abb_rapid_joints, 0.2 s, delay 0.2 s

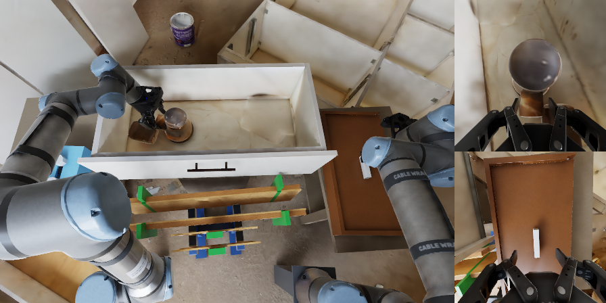R joints -97 -91 -111 -68 90 -8, 452 -537 686, 0 0 -100, 1 -100 0, 88. L joints -76 -112 -94 -73 71 116, 607 273 629, -7 -35 -93, -98 19 0, 70. Camera 148 6 1476, 37 -1 -93, 4 -100 2
T_ROB_R: MoveAbsJ [-97.0,-90.9,-111.0,-68.2,89.8,-8.3], vmax, fine, tool0;
T_ROB_R: g_MoveTo 87.6;
T_ROB_L: MoveAbsJ [-75.5,-112.3,-94.0,-73.0,71.1,116.3], vmax, fine, tool0;
T_ROB_L: g_MoveTo 70.0;

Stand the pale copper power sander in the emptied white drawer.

T_ROB_R: g_MoveTo 87.4;
T_ROB_L: MoveAbsJ [-74.8,-110.9,-91.7,-76.4,71.3,117.0], vmax, fine, tool0;
T_ROB_L: g_MoveTo 87.2;
